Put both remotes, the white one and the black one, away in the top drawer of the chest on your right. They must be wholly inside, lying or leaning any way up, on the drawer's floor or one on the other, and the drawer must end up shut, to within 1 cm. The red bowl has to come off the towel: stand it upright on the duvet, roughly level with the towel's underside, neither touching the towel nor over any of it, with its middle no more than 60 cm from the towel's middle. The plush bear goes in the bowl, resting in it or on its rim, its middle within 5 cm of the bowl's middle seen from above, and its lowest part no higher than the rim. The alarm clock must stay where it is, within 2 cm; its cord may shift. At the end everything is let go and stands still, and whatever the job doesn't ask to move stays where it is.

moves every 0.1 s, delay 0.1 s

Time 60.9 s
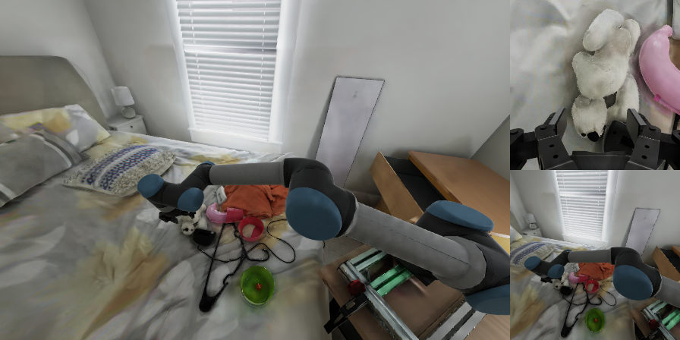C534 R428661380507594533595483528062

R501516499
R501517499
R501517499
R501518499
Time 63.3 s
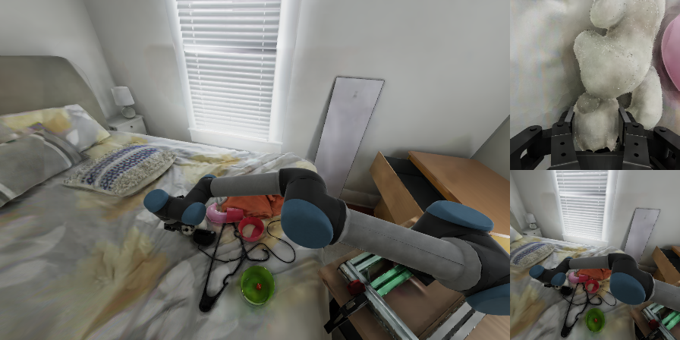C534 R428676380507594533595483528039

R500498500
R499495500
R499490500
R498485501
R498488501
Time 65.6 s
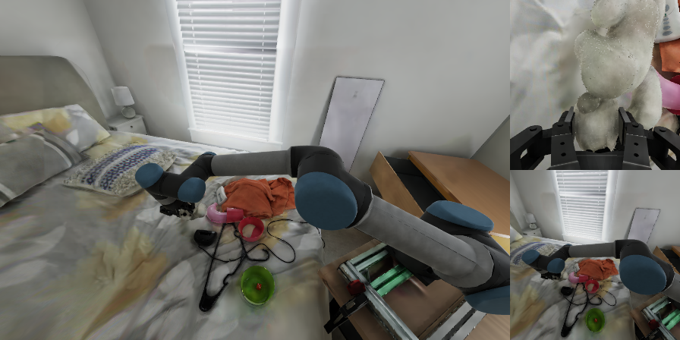C534 R435644378507594533595483528039

R509484497
hold
hold
R501502500
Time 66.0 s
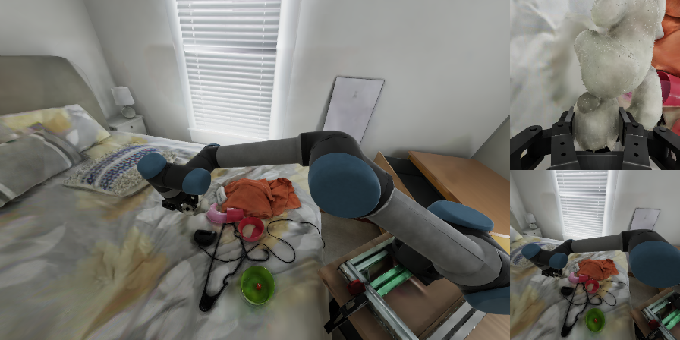C534 R437640377507594533595483528039

hold
hold
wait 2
R506503499499502499490
R525511497496508496490
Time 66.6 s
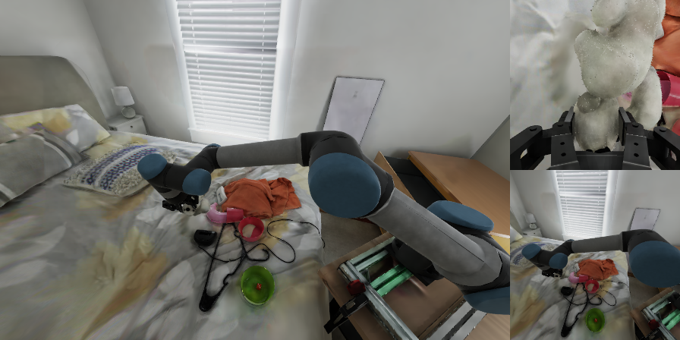C534 R437640377507594533595483528039

R551520494492517491490
R575524490490526487490
R590523485490531484490
R597519480492533483490
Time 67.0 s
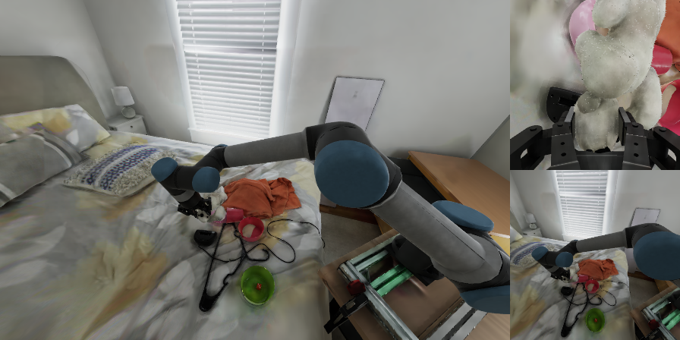C534 R461649373528594518596471503039

R593513478494531483490
R579506479496526485490
R552502485498517490490
R524499493499507495490
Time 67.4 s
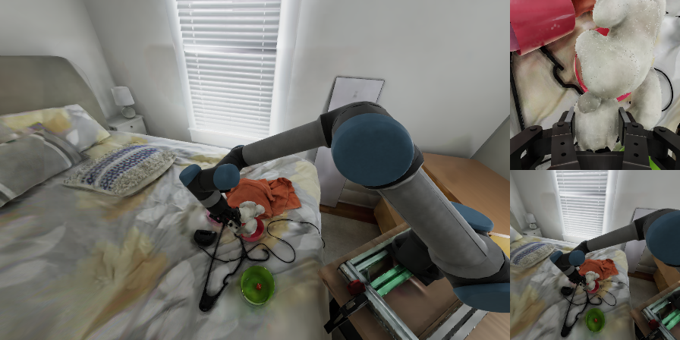C534 R491653366549587499584453475039

R506499499
R500498501
hold
hold
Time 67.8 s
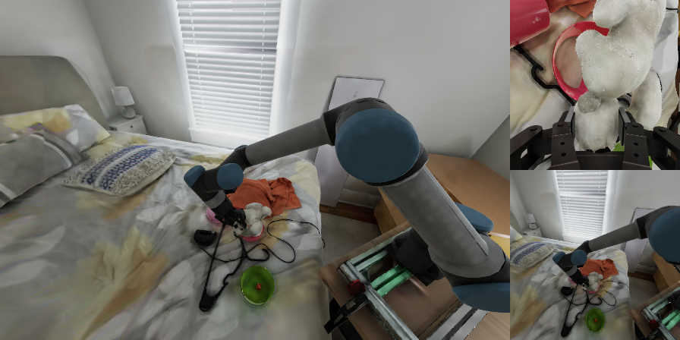C534 R492652366550587499584452474039

R500506501
R500512501
R500517500
R501518500
R501518500
R501514500
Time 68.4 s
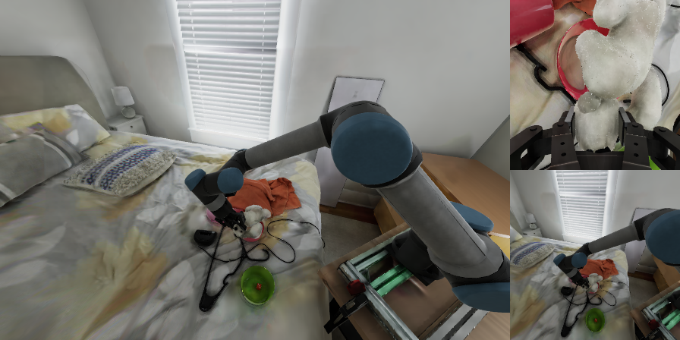C534 R492658366549587499584452474039

R501511500
R502508499
R502508499
R502505500500500500527
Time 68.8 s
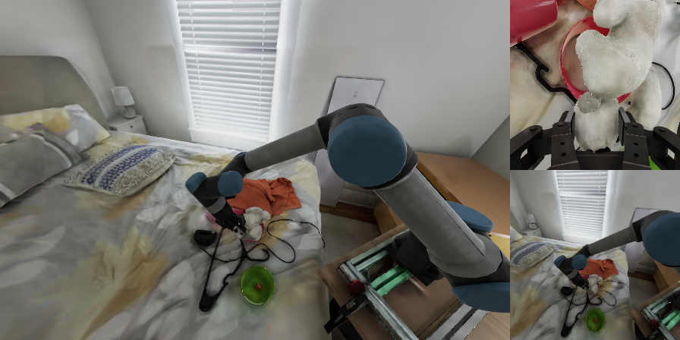C534 R492660366549587499584452474039

R501504500500500500527
R501503500500500500527
R501502499500500499521
R501502499500500499509
